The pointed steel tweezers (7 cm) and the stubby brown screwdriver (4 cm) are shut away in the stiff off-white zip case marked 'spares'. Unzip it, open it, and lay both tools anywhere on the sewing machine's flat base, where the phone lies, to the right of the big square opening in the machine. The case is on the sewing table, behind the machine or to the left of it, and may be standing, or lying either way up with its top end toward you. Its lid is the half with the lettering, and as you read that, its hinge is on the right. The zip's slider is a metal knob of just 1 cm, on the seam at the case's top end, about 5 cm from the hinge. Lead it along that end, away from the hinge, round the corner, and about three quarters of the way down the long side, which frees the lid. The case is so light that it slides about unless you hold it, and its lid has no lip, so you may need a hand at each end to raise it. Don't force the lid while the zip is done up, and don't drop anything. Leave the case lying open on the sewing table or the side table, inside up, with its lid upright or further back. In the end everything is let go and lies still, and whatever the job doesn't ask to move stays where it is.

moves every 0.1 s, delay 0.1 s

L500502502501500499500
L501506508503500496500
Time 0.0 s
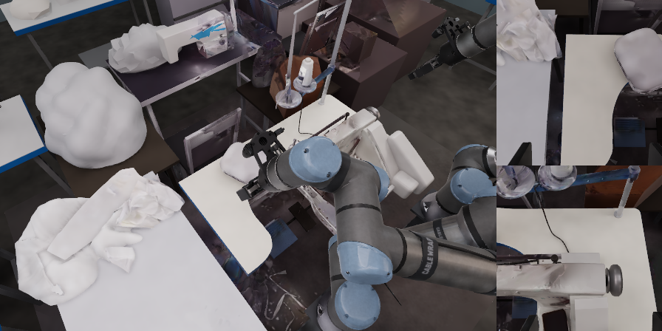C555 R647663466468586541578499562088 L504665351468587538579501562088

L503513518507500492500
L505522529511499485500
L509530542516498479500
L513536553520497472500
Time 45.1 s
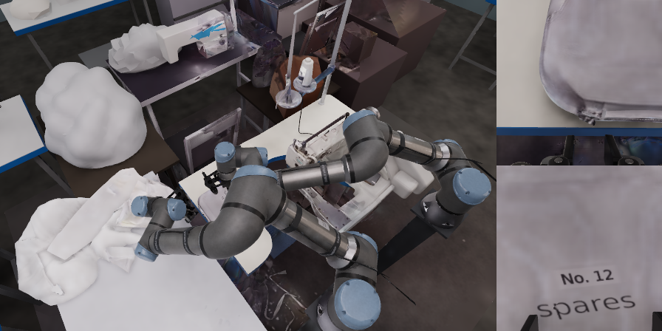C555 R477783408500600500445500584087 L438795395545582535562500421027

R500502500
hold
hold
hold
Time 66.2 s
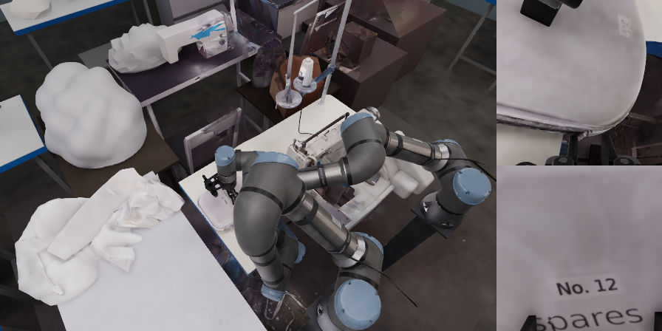C555 R476788408499600500445500584088 L508793394492573568568454557022

R502503500 L504500504
R502503500 L504500503
R502503500 L503501502
R502503500 L502501502
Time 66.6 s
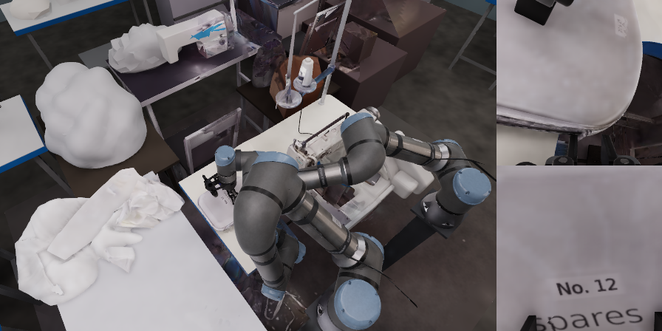C555 R476788408499600500445500584088 L508792395492573568568454557022

R502503500
R502503500
R502503500
R502503500
R502503500
R502503500
R502503500
R502503500
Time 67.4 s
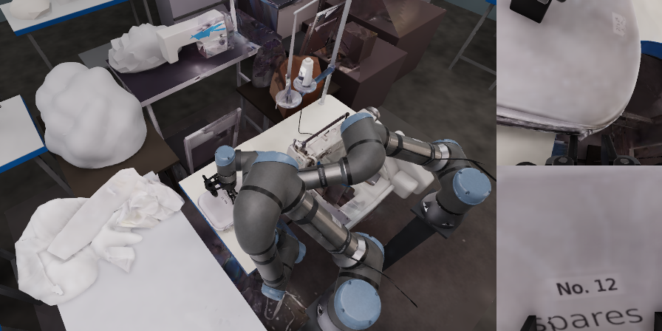C555 R476788408499600500445500584088 L509793396492573568568453557022

R502503500
R502503500
R502503500
R503497500 L501495496501500500481
R504492500 L503490493501500500481
R505487501 L504485489501500500481
R506482501 L505482487
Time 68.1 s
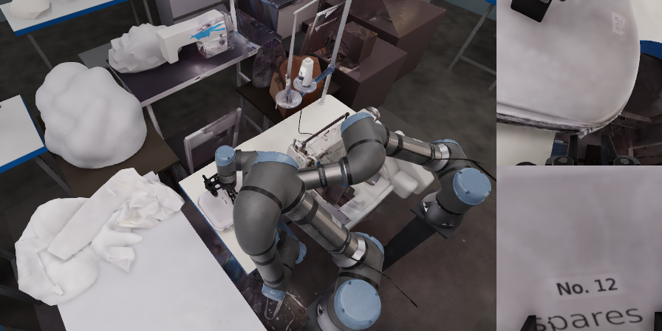C555 R477788408500600500445500584088 L509792395492572569568453557014

R504478501500501500500 L505481486500500500488
R503474501 L505480486
R503478501 L504484488
R508483502500504500477 L500486489499502502500
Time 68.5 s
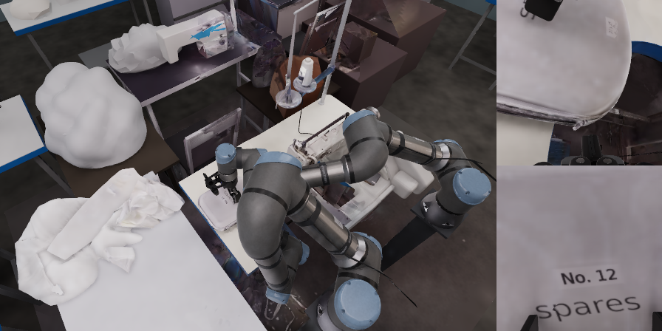C555 R478783408500600500445501584088 L511787391492572569568453557003

R513487502500506500477 L496489490499504504498
R518490503500508500477 L492490490498506505498
R521492504500510500490 L490491489498507507498
R522493504499510500487 L489491489497507507498
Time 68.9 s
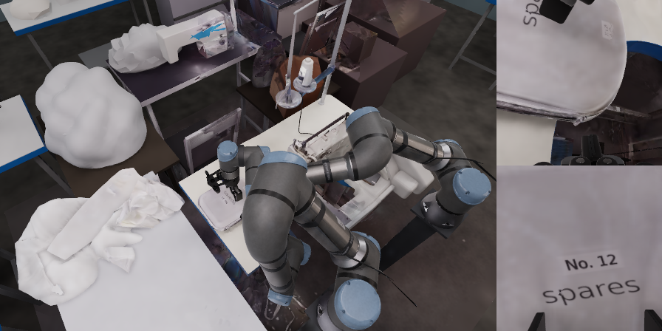C555 R481781409501600500450501586064 L510785389493573568571456555003

R519494504499509500500 L490493491498506506498
R519494503499509500481 L489494491498506507498
R520495503499509500481 L488495490498507507498
R521495503499509500480 L486496489497507507498
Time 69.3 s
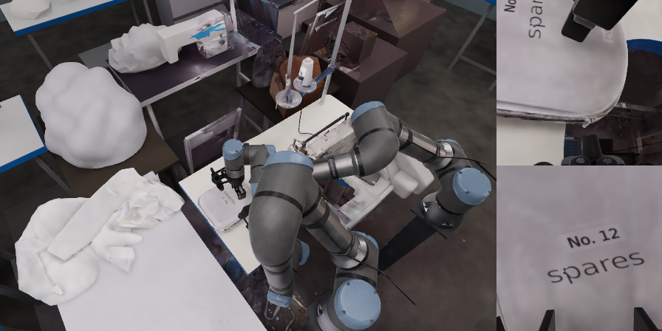C555 R486781410501600499457501590065 L507783387492574567576461552003

R523495504499510500490 L485496489497508508498
R523495504499510499489 L484496489497508508498
R521495504499509500500 L485497490497507508498
R515496502500507500500 L483496489497508508498
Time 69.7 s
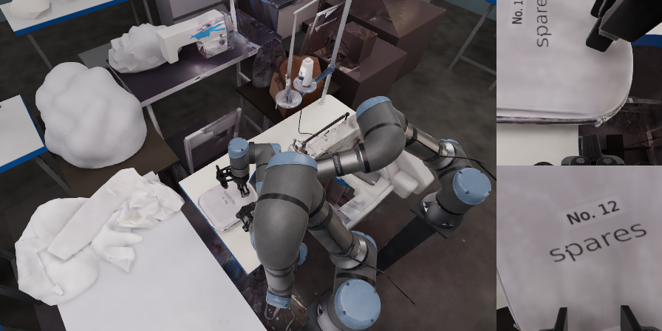C555 R492780411502600498464502593045 L504782384492575566582467547003

R510496501500504500500 L482496488497508509498
R505496501 L481496487497509509498
R502496500 L480496486497510510498
R501496500 L482496488497509509498
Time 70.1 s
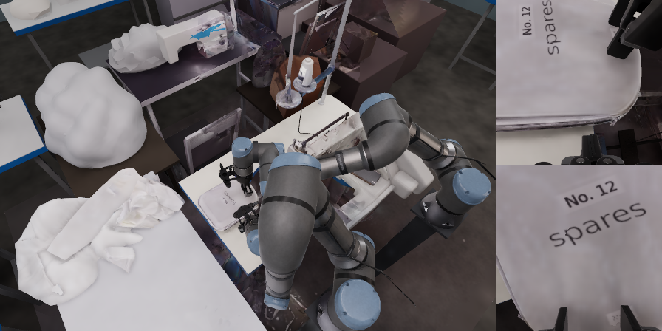C555 R494780411502600498467503594045 L500782381492576565587474542003

R500496500 L482496488497509509498
R500497500 L481496488497509509498
R500497500 L480496488497510510498
R499499500 L478496487496510511498
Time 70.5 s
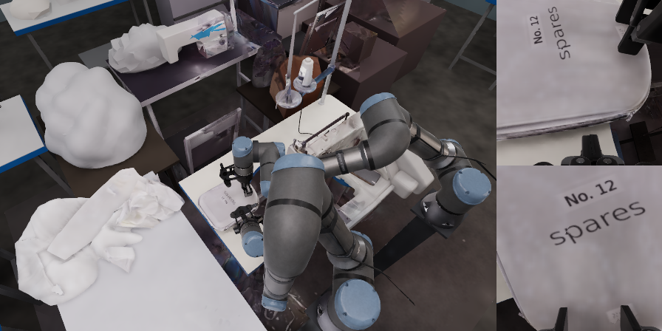C555 R494779411502600498467502595045 L496781379491577564592481536003

R499499500 L482496489497508509498
L481497490497509509498
L480497491497509509498
L478497492497510510498
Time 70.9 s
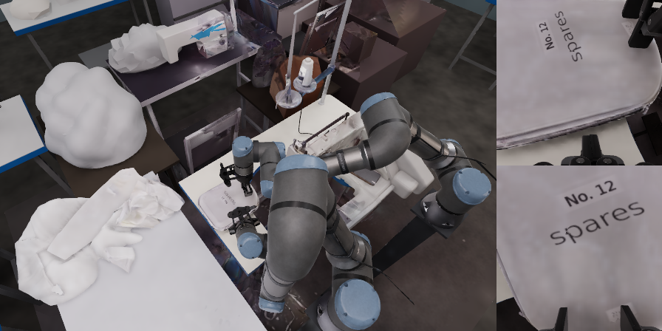C555 R494779411502600498467502595045 L492780376490578562595490529003

L477497492496511511498
L476497493498513514498
L475497494500515516498
R501502500 L479497495501514515498
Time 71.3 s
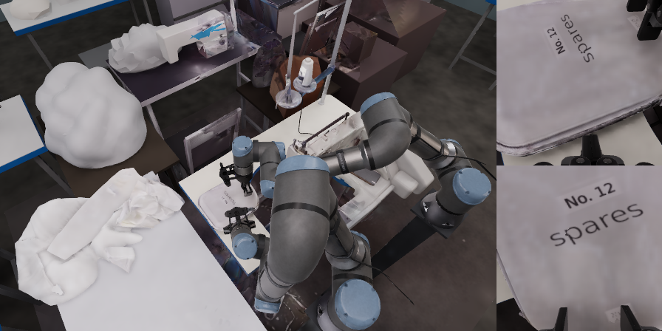C555 R494779411502600498467502595045 L486780374488578561598500519003

R501502500 L479498497502515516498
R501502500 L478499498503516517498
R501502500 L481499499503514515498
L480499500503515516498
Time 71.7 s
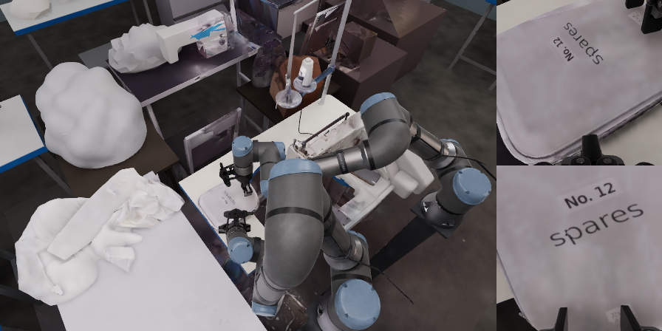C555 R494779411502600498467502595045 L481779373486575564599513507003

L479499501504515517498
L481500501503514515498
L480500502504515516498
L479500503504515517498
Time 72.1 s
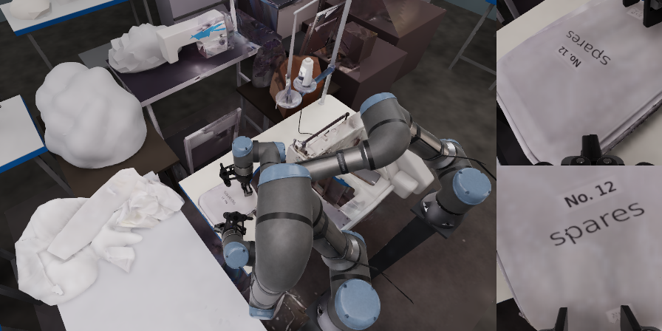C555 R494779411502600498467502595045 L477779374485571568597525495003

L481500503503514515498
L480500504503515516498
L479500504503515517498
L481501504503514515498
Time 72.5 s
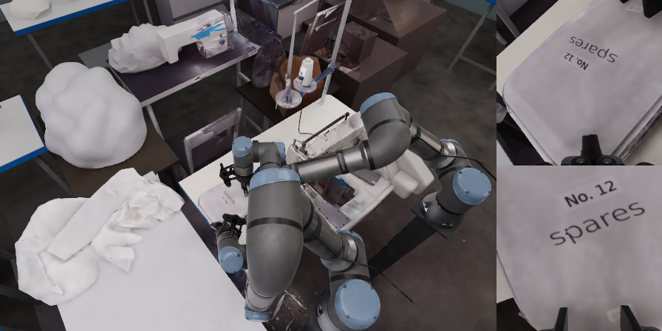C555 R494779411502600498467502595045 L472779375484567572591538484003

L480501504504515516498
L479501505504516517498
L481501504504514515498
L480501504504515516498
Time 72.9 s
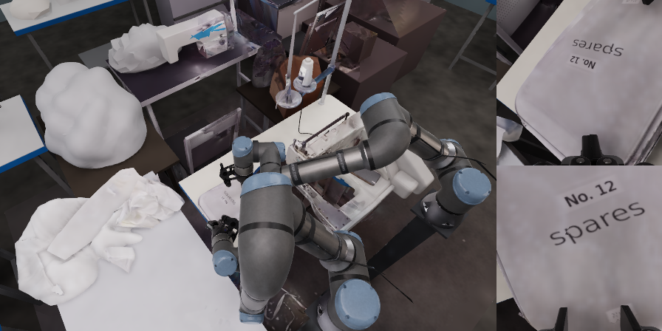C555 R494779411502600498467502595045 L467779376485563576582551474003

L479501504504515517498
L481500504503514515498
L480500504503515516498
L479500504503516517498
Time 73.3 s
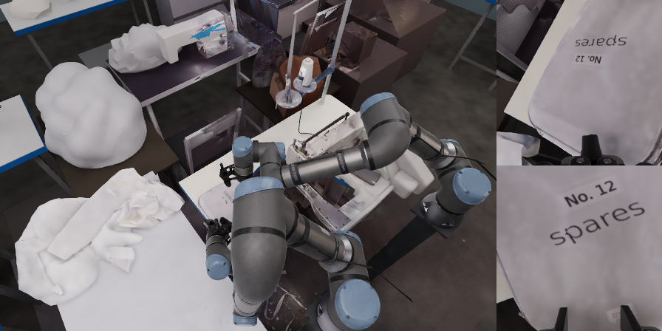C555 R494779411502600498467502595045 L463779377486559580571562467003

L481501504503514515498
R506499501500503500480 L483501503503512513498
R512499502499505500480 L485501503503510511498
R517499503499508500480 L487501503502509510498
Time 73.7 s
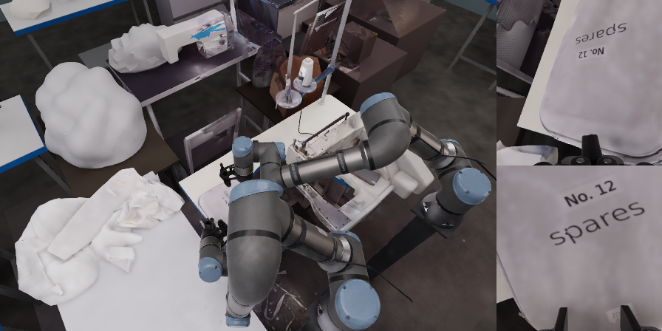C555 R495780411502600498468502595045 L458779378489555582559571461003

R521498504499509500490 L488500502502509509498
R523498504499510499489 L489500502502509509498
R522498503499509499500 L490500502502508508498
R522499503499509499480 L491501502502507508498
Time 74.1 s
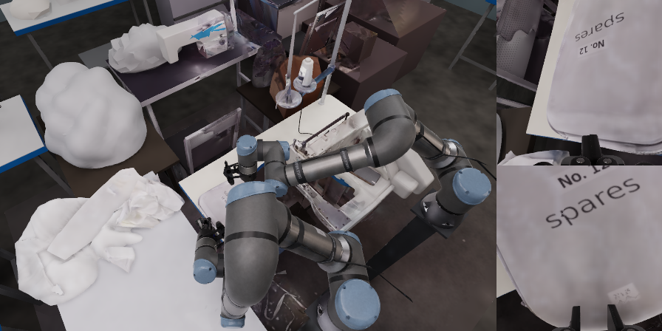C555 R500779412502600497476503597024 L456779378491553584550575458003

R522499503499510499480 L491502502502507508498
R523499503500510500480 L491502501502507508498
R523499504500510500490 L491502501502507508498
R523499504500510500489 L492502501502507508498
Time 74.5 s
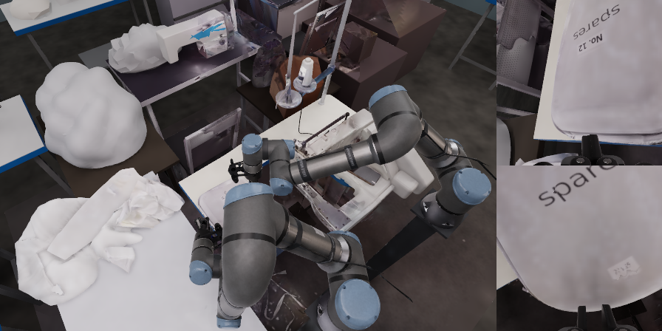C555 R505779413503600497483504599004 L454780379492551585543579456003

R521499503499509500500 L492502501502507507498
R516499503499507499500 L494502501501505506498
R512502502499505500495 L495505501501504504498
R508505501500503500495 L496508500500502503498
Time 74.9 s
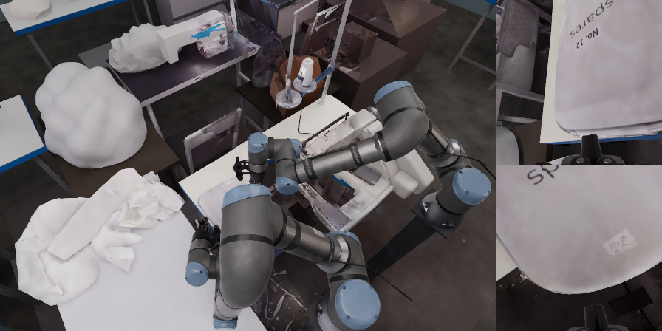C555 R510779414503600496490504599005 L452780379494550586536582455003

R506507501500502500495 L497511500
R505508500 L498512500
R504508500 L498512500
R504508500500501500500 L498511500
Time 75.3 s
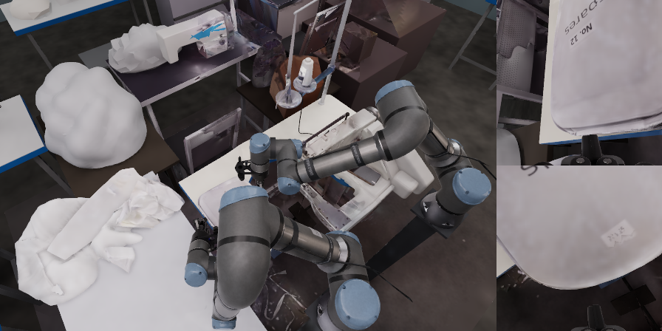C555 R511781414503600496492504600000 L451782379494550587534583455003

R503508500 L498511500500501500498
R503509501 L499510500
R503509501 L499509500
R503508501500501499500 L499508500
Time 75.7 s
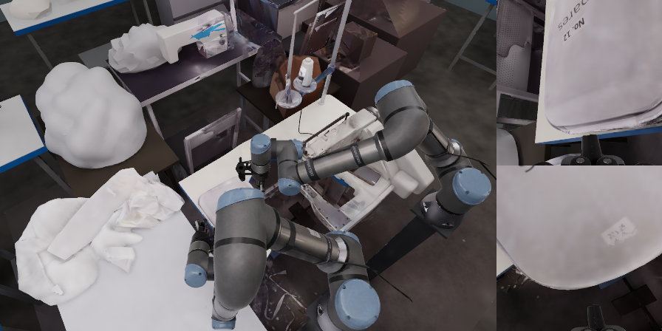C555 R511782414502600496492504600000 L451785379494550587534583455003

R503508500 L499507500
R503507500 L499506500
R503507500 L499506500
R503506500 L499505500
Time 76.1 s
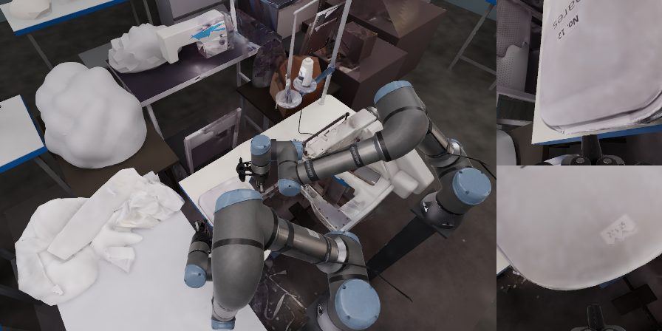C555 R512783414503600496493504600000 L451786379495550587534582455003

R502506500 L499505500500500501498
R502505500500501500500 L499505500
R502505500 L499504500
R502505500 L499504500
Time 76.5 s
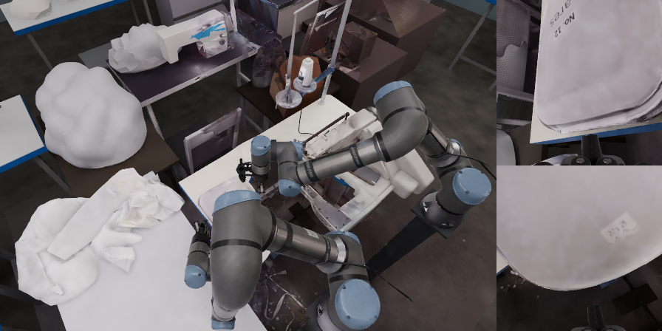C555 R512784414503600496493504600000 L451788379494550587533583455003

R502506500 L499504500
R503506500 L499504500
R503506500 L499505500
R503506500 L499505500
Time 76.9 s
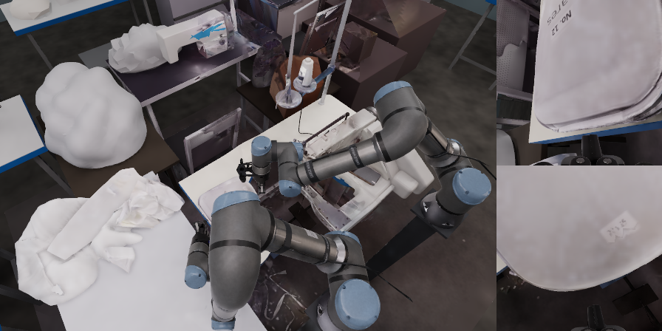C555 R512785414503600496494504600000 L450788379494550587533583455003

R502505500 L500504500
R502504500 L500503500
R502503500 L500502500
R501503500
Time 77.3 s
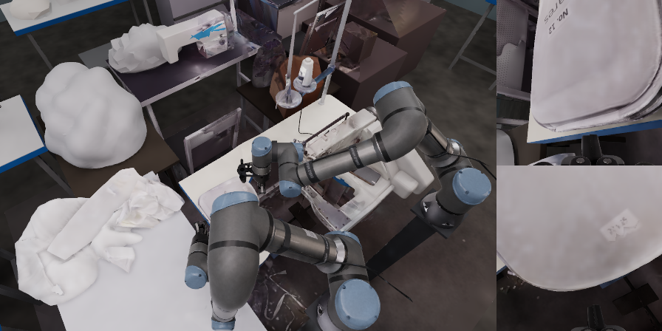C555 R512785414503600496494504600000 L450789379494550587533583455003

R501503500
R501502500
R501502500
hold
hold
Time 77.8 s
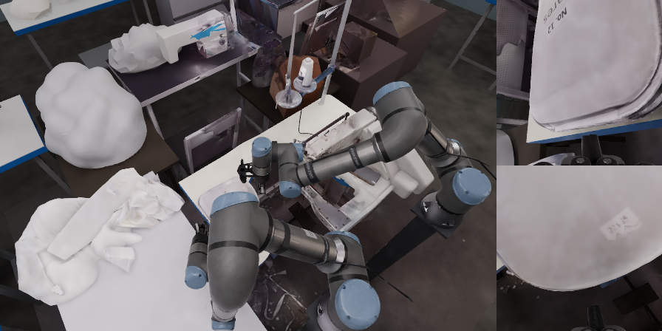C555 R513786414503600496494504600000 L450790379494550587533583455003

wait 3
R500502501 L501502502
R501504503 L501504503
R501506504500501500500 L502506503
R502507504 L502507504
R502507504 L502508503
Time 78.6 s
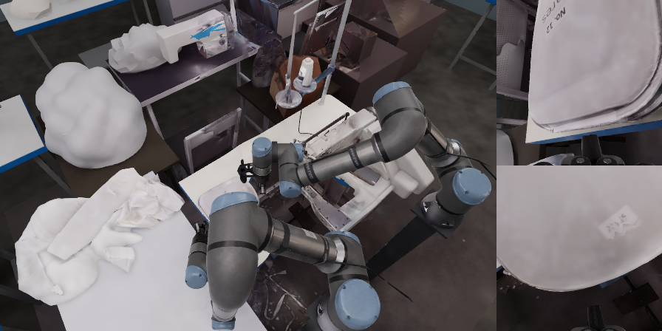C555 R513787415503600496494504600000 L451790380494550587533583455003

R501505503 L502506503
R499504501 L502504503
R498502500 L503503503
R496501499 L504502503
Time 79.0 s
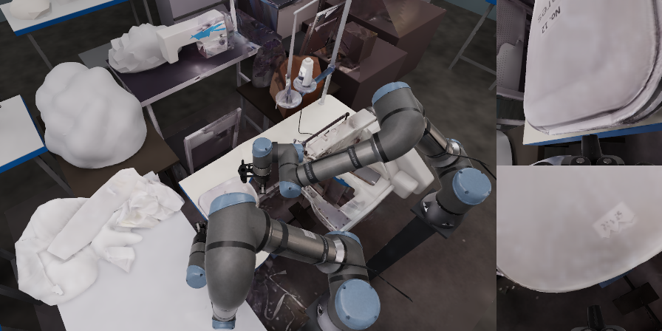C555 R513789416503600496495504600000 L451792380494550587533583455003

R495500498 L505501503
R495499497 L505501503
R495499497 L505501502
R496499497 L504501502
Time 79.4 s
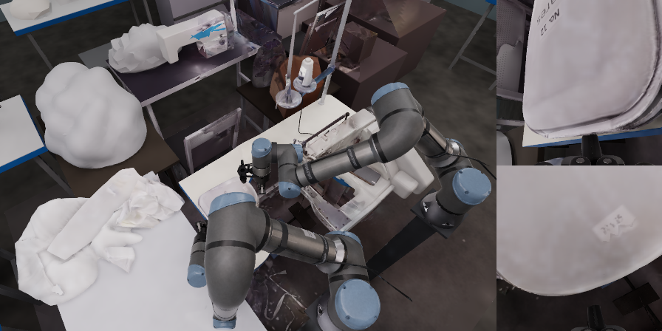C555 R513789415503600496495504600000 L452792381494550587533583455003

R496499497 L504501502
R496499497 L504500502
R495499497 L505500502
R495499497 L505500502
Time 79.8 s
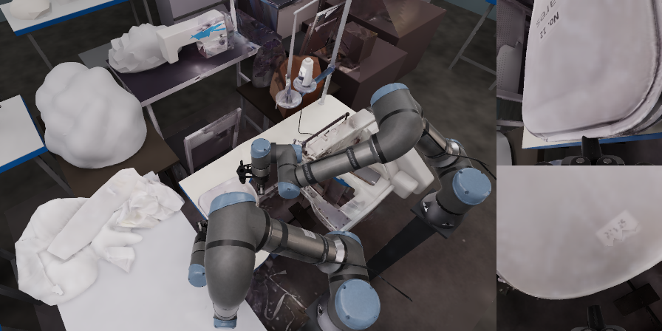C555 R512789415503600496495504600000 L453792382494550587533583455003

R495499497 L505500502
R496499498 L504500502
R496499498 L503501502
R496499498 L503501502
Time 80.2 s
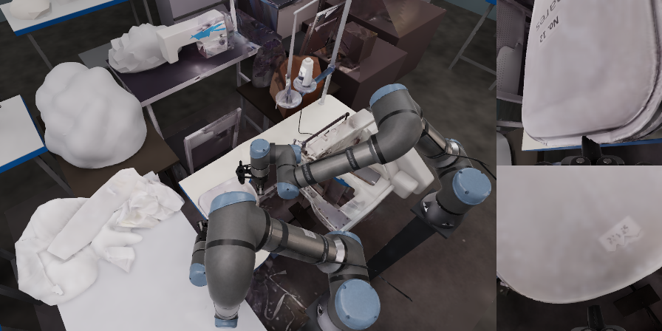C555 R511789414503600496495504600000 L453792382494550587533583455003

R496499497 L504501502
R497499498 L504501502
R497500498 L503501501
R497499498 L503500501
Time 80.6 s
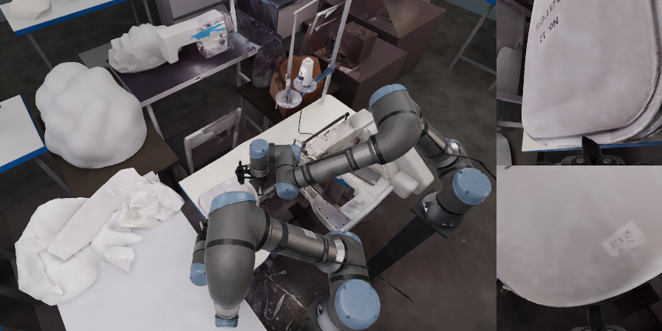C555 R511789414503600496495504600000 L454792382494550587533583455003

R497499498 L502500501
R498499498 L502500501
R498499498 L502500501
R498499499 L502500501
R498499499 L502500501
R498499499 L502500501
R498499499 L502500501
R498499499 L502500501
R498499499 L502500501
R499499499 L502500501
R498494499 L502496501497501498498
R498489500 L502491501493501496498
R497483502 L501486502489501493498
R496478503 L501481503486500491498
